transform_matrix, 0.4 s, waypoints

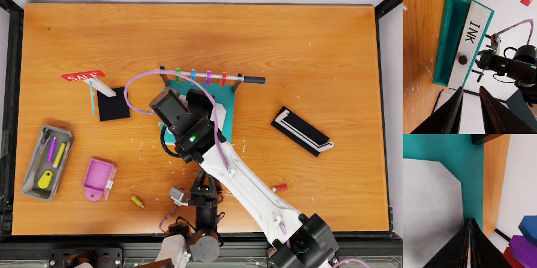R 452 -18 97, 63 -18 -76, 73 -20 65, 0. L 260 -30 89, 100 -2 0, 1 37 93, 26. Camera 298 -3 755, 8 -2 -100, 0 -100 2
right matrix: 0.269 0.729 0.630 0.452 0.963 -0.203 -0.176 -0.018 0.000 0.654 -0.756 0.097; gripper: 0.000
left matrix: 0.018 0.007 1.000 0.260 0.930 0.368 -0.019 -0.030 -0.368 0.930 0.000 0.089; gripper: 0.026

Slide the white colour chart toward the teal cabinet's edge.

right matrix: 0.264 0.750 0.607 0.402 0.965 -0.195 -0.179 -0.016 -0.016 0.632 -0.774 0.091
